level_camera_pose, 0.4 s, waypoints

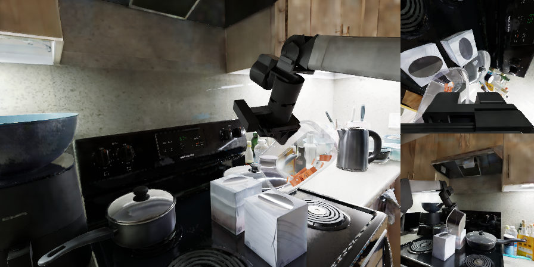R 221 117 549, -5 83 55, -19 -55 81, 5. Camera 372, -1 15 99, 100 5 0
R555529387495583555481445581005

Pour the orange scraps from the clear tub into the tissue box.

R555524387496578563477438575000
